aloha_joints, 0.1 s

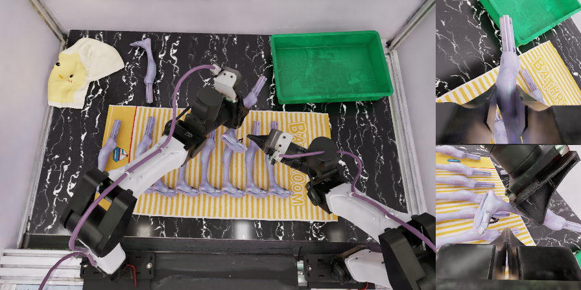R joints 24 89 31 49 -37 -22, 331 -52 149, 47 88 -11, 86 -42 30, 0. L joints -35 109 70 14 8 -19, 423 -28 133, 66 -63 -42, -52 -78 35, 26. Camera 63 40 911, 31 0 -95, 1 -100 1
[-0.616, 1.901, 1.225, 0.239, 0.136, -0.324, 0.30, 0.422, 1.549, 0.547, 0.858, -0.647, -0.393, 0.00]

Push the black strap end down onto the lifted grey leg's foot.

[-0.615, 1.907, 1.228, 0.229, 0.134, -0.320, 0.00, 0.422, 1.548, 0.547, 0.854, -0.648, -0.394, 0.00]
